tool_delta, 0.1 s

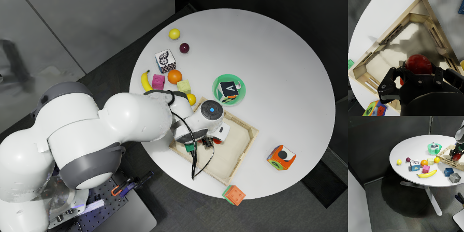R 116 1030 227, 1 100 -2, -30 2 95, 77. Camera 1063, -1 95 30, 100 1 0

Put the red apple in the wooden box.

R500504507497500502460
